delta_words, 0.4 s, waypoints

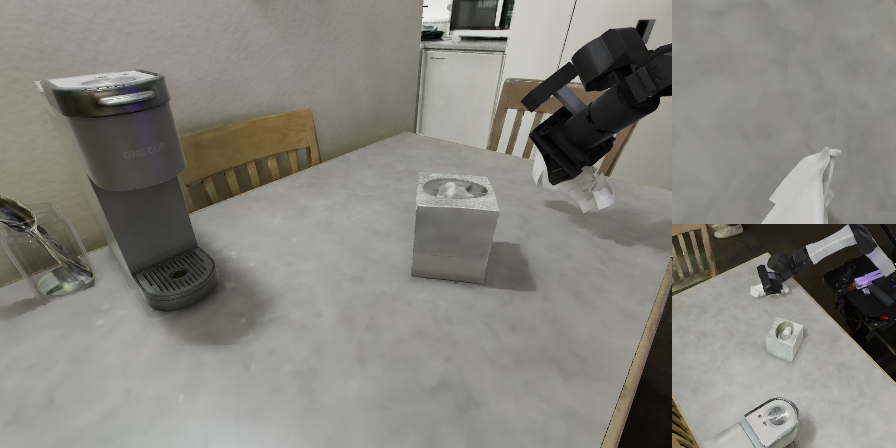R 402 266 586, -6 69 72, 80 -40 45, 39. Camera 360, -2 52 85, 100 4 0

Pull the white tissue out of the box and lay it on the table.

R right 26 down 31 away 8 tipaway 1 cw 11 tipright 14 close 1
